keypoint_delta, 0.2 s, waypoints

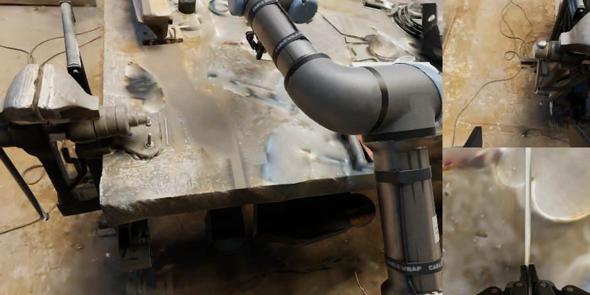R 229 657 883, -1 100 4, 100 1 6, 6. L -454 337 169, -16 88 45, 95 0 33, 88. Camera 712, 12 80 58, 99 -15 0

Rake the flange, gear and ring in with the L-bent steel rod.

R536511526505500498493500503
